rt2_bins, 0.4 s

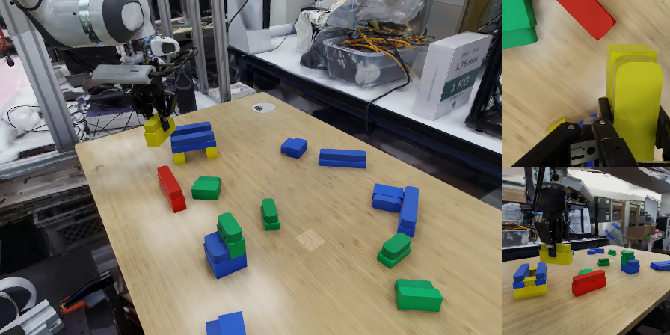R 427 380 152, 4 0 -100, -63 77 -3, 32. Camera 222 -383 512, 44 71 -56, 83 -55 -5

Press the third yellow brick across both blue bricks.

0 173 138 129 128 128 169 255
